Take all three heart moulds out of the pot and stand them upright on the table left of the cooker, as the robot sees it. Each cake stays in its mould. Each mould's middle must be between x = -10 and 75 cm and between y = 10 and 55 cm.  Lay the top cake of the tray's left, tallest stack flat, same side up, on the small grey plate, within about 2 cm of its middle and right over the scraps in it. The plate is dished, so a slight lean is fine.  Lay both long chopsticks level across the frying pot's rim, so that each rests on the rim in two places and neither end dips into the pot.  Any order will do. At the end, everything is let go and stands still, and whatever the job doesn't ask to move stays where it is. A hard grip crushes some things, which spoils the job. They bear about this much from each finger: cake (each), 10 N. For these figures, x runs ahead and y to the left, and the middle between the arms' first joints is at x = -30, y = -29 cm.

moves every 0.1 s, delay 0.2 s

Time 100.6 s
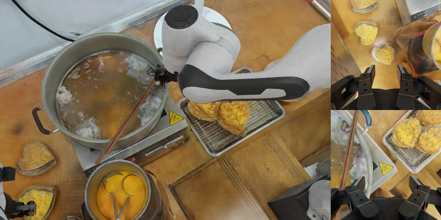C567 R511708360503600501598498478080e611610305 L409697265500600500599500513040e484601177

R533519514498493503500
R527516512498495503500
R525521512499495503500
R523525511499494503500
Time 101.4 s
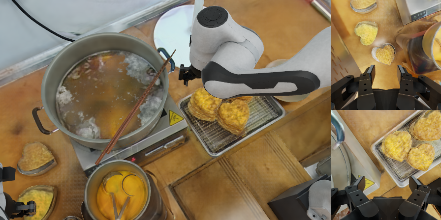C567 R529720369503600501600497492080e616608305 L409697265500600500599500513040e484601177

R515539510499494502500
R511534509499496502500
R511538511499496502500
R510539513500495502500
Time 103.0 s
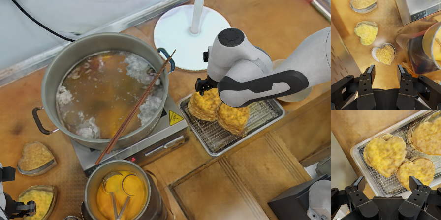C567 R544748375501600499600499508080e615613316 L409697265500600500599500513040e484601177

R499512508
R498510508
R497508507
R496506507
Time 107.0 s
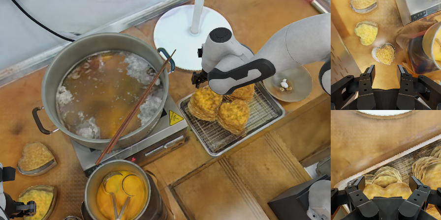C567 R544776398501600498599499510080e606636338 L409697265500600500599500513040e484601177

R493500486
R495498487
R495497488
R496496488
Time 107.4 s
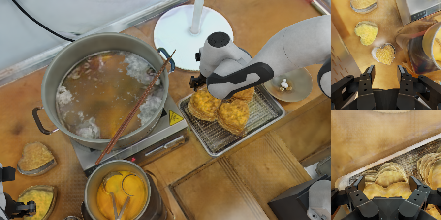C567 R542777394501600498599499513080e605636337 L409697265500600500599500513040e484601177

R496495488
R497495490
R498494492
R499494495
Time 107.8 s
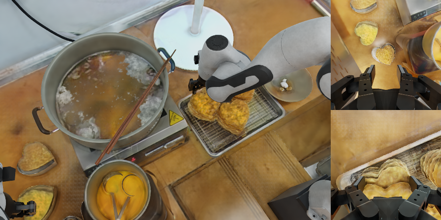C567 R541778392501600498599499513080e604636337 L409697265500600500599500513040e484601177

R500494496
R501494497
R501494497
R501495497
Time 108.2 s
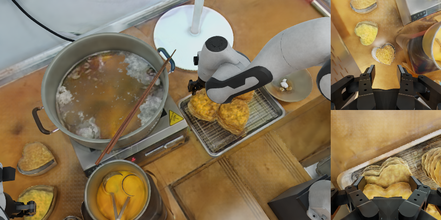C567 R540778391501600498599500513080e604635336 L409697265500600500599500513040e484601177

R501496498
R501498499
hold
hold
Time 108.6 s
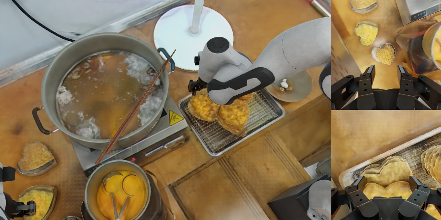C567 R540776390500600500599500511080e604634335 L409697265500600500599500513040e484601177

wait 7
R499492501500499499500
R500482502501498499500
R504474498504494496500
R509468493508491493500
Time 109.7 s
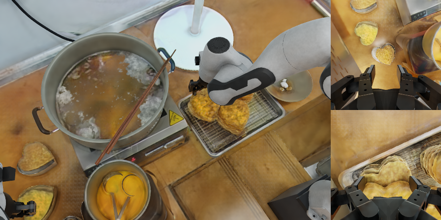C567 R541776390500600500599500511080e604633334 L409697265500600500599500513040e484601177

R516465485511487489500
R521463478513485486500
R521465474514485485500
R521468473515485485500
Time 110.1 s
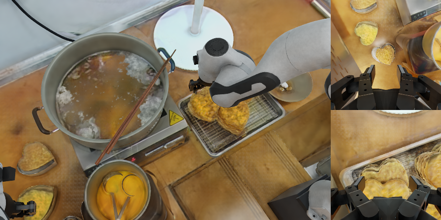C567 R541769390505599510597493521080e603628329 L409697265500600500599500513040e484601177

R520473473515485485500
R518478474515485485500
R515484475516485485500
R513487477516485485500
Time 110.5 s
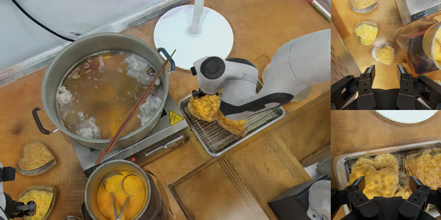C567 R544762383514595527590476536080e601621318 L409697265500600500599500513040e484601177

R511489477516485485500
R510489478516485485500
R509489480517485485500
R508488481518485486500
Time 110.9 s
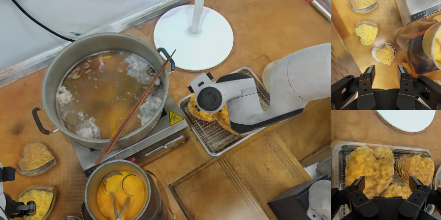C567 R546760376520587545579458546080e599618310 L409697265500600500599500513040e484601177

R507488481518484486500
R507488481518484486500
R507487481518484486500
R506487482518485486500
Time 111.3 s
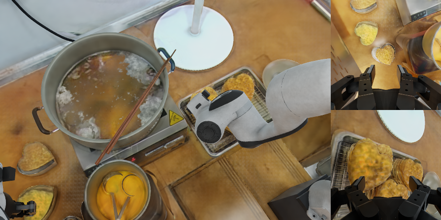C567 R547759369521575563563441550080e596617304 L409697265500600500599500513040e484601177

R505487482518484486500
R504488481518484486500
R503490481519484487500
R503492481519484487500
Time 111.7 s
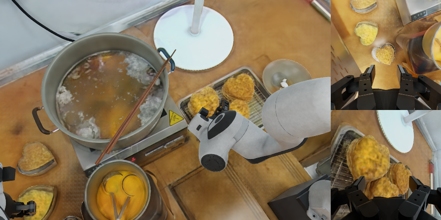C567 R547757363517561577545425549080e593617297 L409697265500600500599500513040e484601177

R501498484519484487500
R499504487519484486500
R495511493519484486500
R493517496519483486500
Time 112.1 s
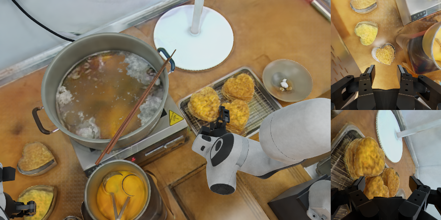C567 R548755357509545589527413541080e590619292 L409697265500600500599500513040e484601177

R491523500518484487500
R490525503516486488500
R489522505514489491500
R489519506512492493500
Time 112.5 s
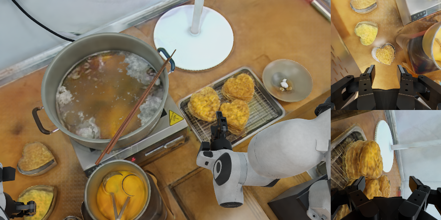C567 R547759354497530595509405530080e582625288 L409697265500600500599500513040e484601177

R490515506510494495500
R491512505508496496500
R493511505507498497500
R495510504505499499500
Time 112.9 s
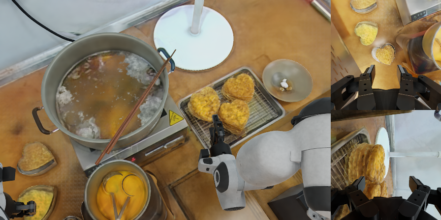C567 R545765355489522597499402522080e575634287 L409697265500600500599500513040e484601177

R496510504504500499500
R497510504504500500500
R497507504504500500500
R497504504504500500500
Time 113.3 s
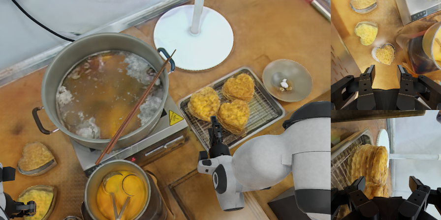C567 R544768355488521597498402521080e573637286 L409697265500600500599500513040e484601177

R497502503504500500500
R497500503504501500500
R498500503504501500500
R498500503503501499500
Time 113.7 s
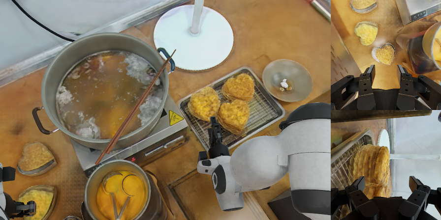C567 R544769355488520597498402520080e571638286 L409697265500600500599500513040e484601177

R499501502
hold
hold
hold
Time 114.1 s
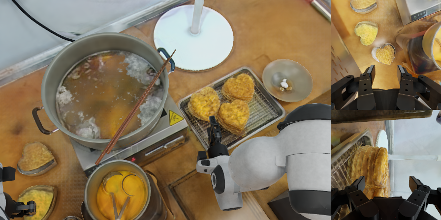C567 R543769356488518598498402518080e571639286 L409697265500600500599500513040e484601177

R501499499
R502499499
R501499498
R501499499
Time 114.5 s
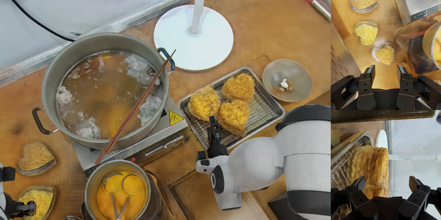C567 R543769356488517598498402517080e570640286 L409697265500600500599500513040e484601177

hold
hold
hold
hold
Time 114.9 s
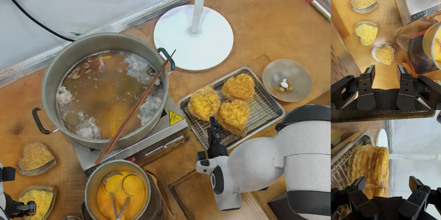C567 R543769356489518598498402517080e570640286 L409697265500600500599500513040e484601177

R500499507500499500500
R500500513500498501500
R500500513
R499501516500497501500
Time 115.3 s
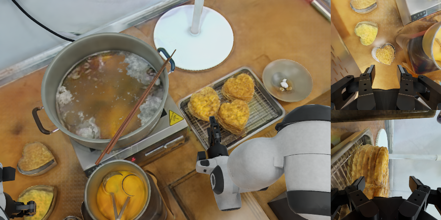C567 R543769356489517598497402517080e570640286 L409697265500600500599500513040e484601177

R498503517499496501500
R497504517499496501500
R498506515498497501500
R499507514498497501500
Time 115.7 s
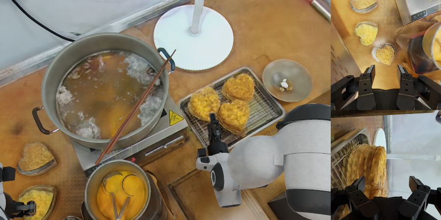C567 R543768359488516598497401516080e570640287 L409697265500600500599500513040e484601177

R498508514498497501500
R498509512497497501500
R498509512497497501500
R498510512497498501500
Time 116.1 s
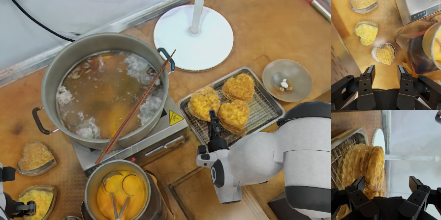C567 R543767362487515598497401514080e571640288 L409697265500600500599500513040e484601177

R498510511497498501500
R498510509496498501500
R498510507496498501500
R498510506496498501500
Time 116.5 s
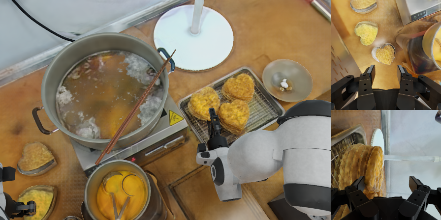C567 R543767364487514598497401514080e571640289 L409697265500600500599500513040e484601177

R498510505496498501500
R499510505496498501500
R500509505497498501500
R501506504
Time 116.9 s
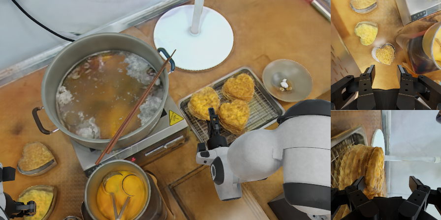C567 R543768364486515598496401515080e571641289 L409697265500600500599500513040e484601177

R500504502
R500502500
R499501498
R499500498
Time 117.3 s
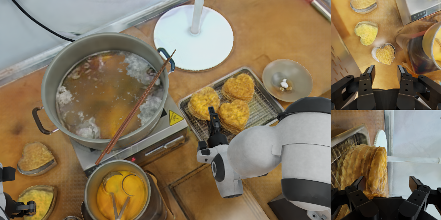C567 R543770366485517597496402517080e570641291 L409697265500600500599500513040e484601177

R499499498
R499499498
R499499498
R499499498
R499499498
R499499498
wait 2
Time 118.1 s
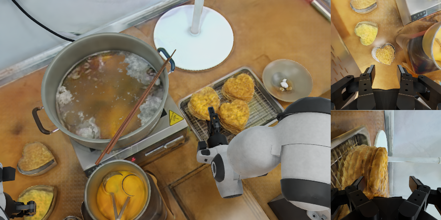C567 R543770366485518597497402517080e570641291 L409697265500600500599500513040e484601177

hold
hold
R501499501500501500460
R501499501500501500460
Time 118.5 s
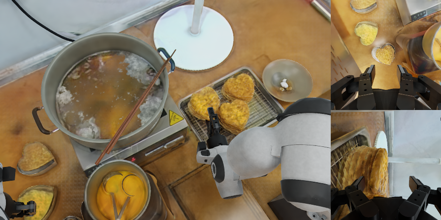C567 R542770365484518597497402517080e570641290 L409697265500600500599500513040e484601177

R501499501500501500460
R501499501500501500460
R501499501500501500460
R501499501500501500469
